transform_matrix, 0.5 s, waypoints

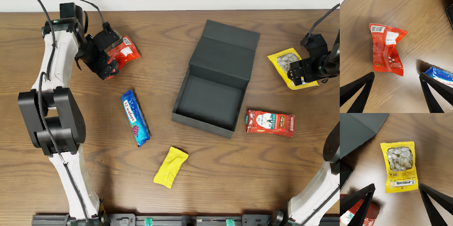R 457 -362 93, 36 12 -93, 30 -95 -1, 90. L 491 255 95, 21 -28 -94, -74 -67 4, 90. Camera 32 31 899, 34 2 -94, 1 -100 -2
right matrix: 0.886 0.297 0.355 0.457 0.274 -0.955 0.116 -0.362 0.373 -0.005 -0.928 0.093; gripper: 0.090
left matrix: 0.638 -0.740 0.211 0.491 -0.684 -0.672 -0.284 0.255 0.352 0.037 -0.935 0.095; gripper: 0.090

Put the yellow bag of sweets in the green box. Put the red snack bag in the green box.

right matrix: 0.867 0.328 0.375 0.487 0.305 -0.945 0.119 -0.375 0.393 0.011 -0.919 0.097
left matrix: 0.576 -0.781 0.241 0.535 -0.718 -0.624 -0.309 0.258 0.392 0.005 -0.920 0.103
